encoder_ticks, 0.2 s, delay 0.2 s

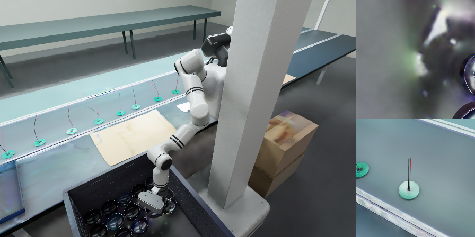R joints 48 34 -139 -118 -93 -41 206, 369 -221 189, 43 25 -87, 50 -87 0, 13. L joints 55 -92 65 54 106 59 -202, -235 543 -61, -4 8 -100, 91 42 0, 2. Camera -635 742 790, 64 -47 -60, -59 -81 0
2595,2430,470,706,992,1586,4392,13,2669,1001,2788,2659,3250,2720,-253,2

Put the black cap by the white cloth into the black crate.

2595,2430,470,706,992,1586,4392,13,2609,985,2789,2553,3243,2678,-194,0
